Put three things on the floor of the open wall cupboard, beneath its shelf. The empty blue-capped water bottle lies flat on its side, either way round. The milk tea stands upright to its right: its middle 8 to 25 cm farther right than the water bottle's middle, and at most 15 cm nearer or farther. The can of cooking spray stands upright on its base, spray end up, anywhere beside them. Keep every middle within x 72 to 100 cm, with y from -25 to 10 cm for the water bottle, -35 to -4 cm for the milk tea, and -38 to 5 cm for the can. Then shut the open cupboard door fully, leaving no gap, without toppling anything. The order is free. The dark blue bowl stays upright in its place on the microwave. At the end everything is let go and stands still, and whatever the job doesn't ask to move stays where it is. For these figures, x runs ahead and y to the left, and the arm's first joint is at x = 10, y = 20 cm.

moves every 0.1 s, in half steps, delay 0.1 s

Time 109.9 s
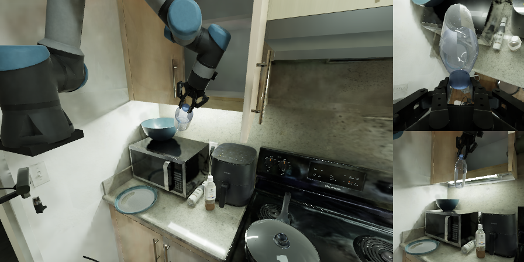C518 R490529432463582543588546489030

R546372533553494469490
R552376546551496467490
R563398571545494466490
R569414586541496465490
R567448614533492468490
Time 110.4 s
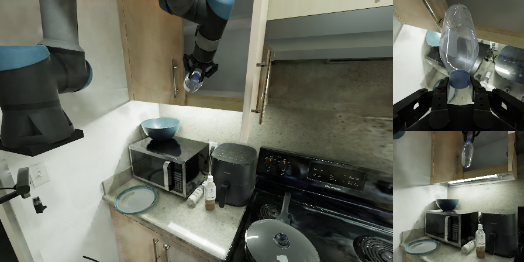C518 R502503444480567571597522506030

R563468630528488472490
R548494648522482475490
R539504651517480476490
R525516655515478476490
R520522656514476474490
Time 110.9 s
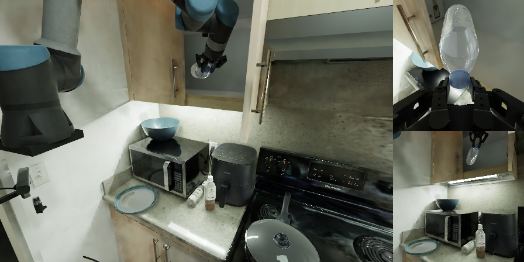C518 R513499475484557580598499521030

R512534657512474473490
R509540655512474471490
R504548646510476473490
R501552635510478475490
R499562607507484481490
